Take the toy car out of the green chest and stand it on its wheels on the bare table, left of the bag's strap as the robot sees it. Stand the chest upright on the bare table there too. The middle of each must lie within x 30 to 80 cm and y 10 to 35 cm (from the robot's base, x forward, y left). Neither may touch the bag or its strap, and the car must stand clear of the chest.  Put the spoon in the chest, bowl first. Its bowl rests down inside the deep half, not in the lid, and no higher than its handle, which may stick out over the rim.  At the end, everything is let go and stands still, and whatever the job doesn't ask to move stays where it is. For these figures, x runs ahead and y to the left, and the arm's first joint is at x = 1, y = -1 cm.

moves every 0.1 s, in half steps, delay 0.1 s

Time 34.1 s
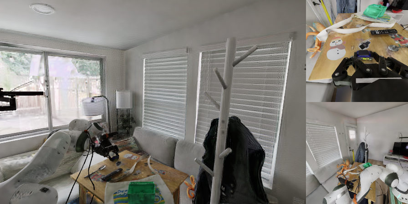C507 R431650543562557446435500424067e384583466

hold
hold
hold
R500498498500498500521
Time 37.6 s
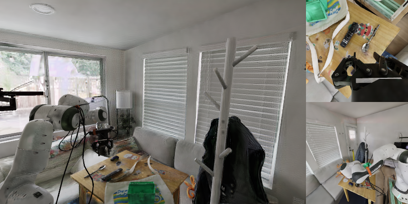C507 R415634518513593467402516509068e389539425

R458502424538548505480
R461502428538546505489
R471498445530536503491
R475496453528532503489
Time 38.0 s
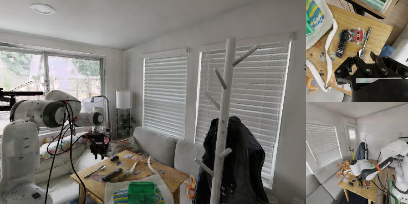C507 R410635507506598480405512530048e383533409

R476496465526530504490
R478498471524528506490
R481496476522524505500
R485494483520522505492
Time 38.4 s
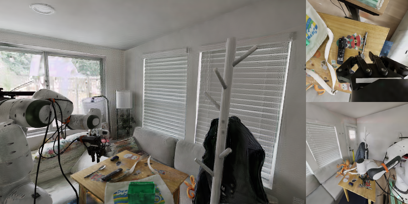C507 R407635502504599487409508541037e379530400

R487492489517520504492
R487490491517520504494
R488490493517518504500
R488490495518518506500
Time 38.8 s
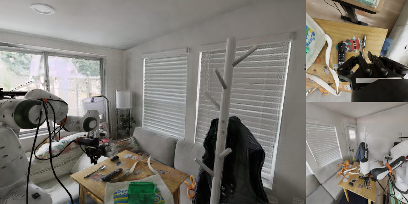C507 R406636498502600494413505548029e375530392

R491490498516516504500
R495488503512512505500
R496488509509508504500
R495488514507506504500
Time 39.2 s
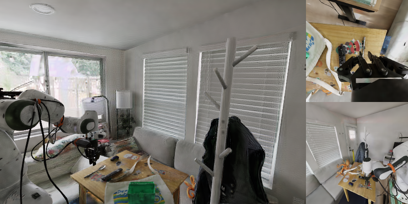C507 R405636496502600497415503552030e374530388

R496490516507506504500
R496490517507506504500
R498492515505506503500
R500492508
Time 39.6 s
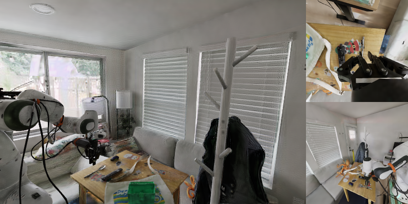C507 R404635497501600499415501553030e373530388

R500494506
R501496504
R501496504
R501498504
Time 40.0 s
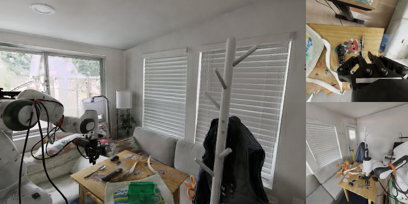C507 R404635497500600500416500555030e373530388

hold
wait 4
R500514500
R500524500
R502548500
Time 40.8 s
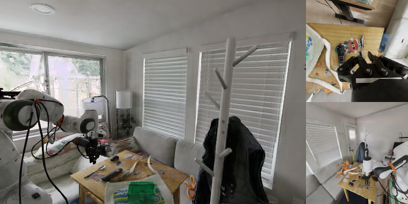C507 R404635498500600500416500555030e373530388

R502564500
R502564500
R501562498
R502552500
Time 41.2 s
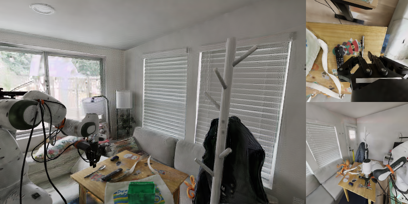C507 R405642498499600499416500555030e375530391

R501544498
R501538498
R501532498
R500526498
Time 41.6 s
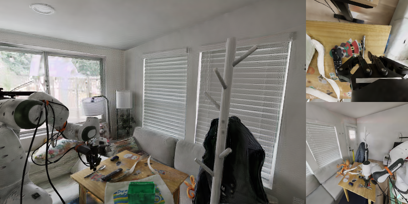C507 R405647498499600499417499555030e376530394

R500526498
R501526496
R501528496
R501524496
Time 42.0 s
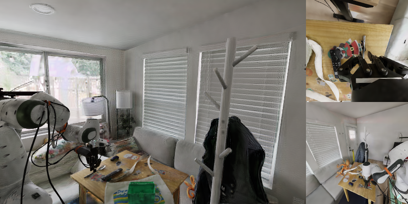C507 R405649498498600499417499555030e377530395

R501518496
R501514496
R501510496
R503510495
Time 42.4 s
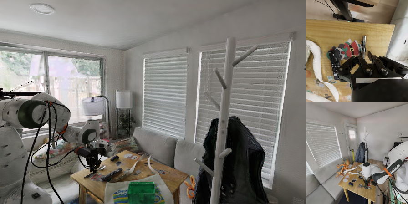C507 R405651498498600499417499555030e377530396

R503510495
R503508495
R503506497
hold
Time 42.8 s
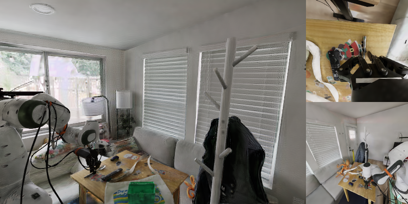C507 R404652498499600500416499555030e377530396

hold
hold
hold
R500498500500500500470
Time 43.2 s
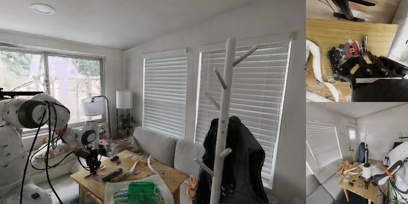C507 R405652498500600500416500555030e377530396

R500498500500500500470
R500498500500500500473
R500498500500500500483
R500498500500500500492
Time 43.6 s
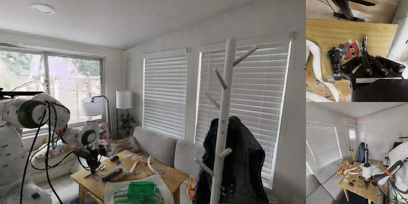C507 R405652498500600500416500555007e377530396

R500498500500500500493
R500498500500500500493
R500498498500500500493
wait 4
R499482496
R498468492
R502444485
R506424476499504502493
